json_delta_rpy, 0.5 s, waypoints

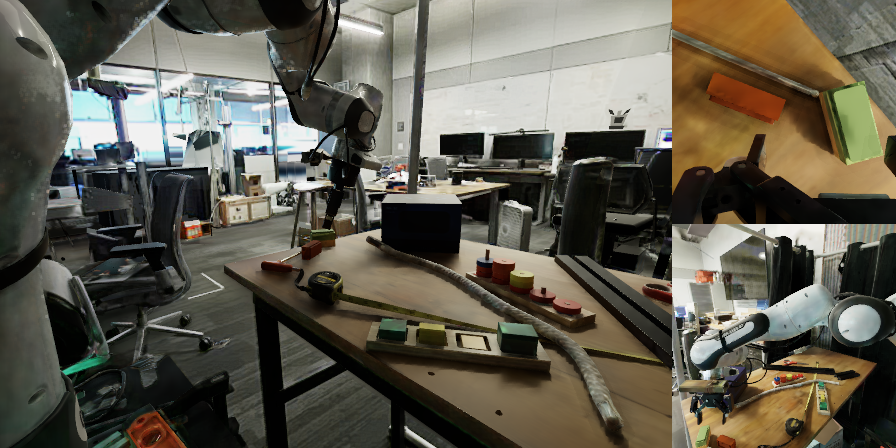R 614 393 66, -23 25 -94, 68 74 3, 80. Camera 62 -300 259, 63 75 -21, 76 -65 -2

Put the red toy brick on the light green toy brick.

{"arm": {"position": {"x": -46.3, "y": -36.1, "z": 3.7}, "rotation": {"roll": 11.0, "pitch": 14.7, "yaw": -13.5}}}
